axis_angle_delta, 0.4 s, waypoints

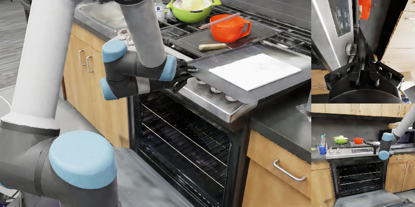R 610 6 122, 64 -76 10, -4 9 99, 8. Camera -404 -338 649, 77 36 -52, 43 -90 0

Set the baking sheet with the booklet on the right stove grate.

position: 0.0 0.0 -0.6; rotation: 0.89 0.45 0.02 1.3; gripper: 0.0
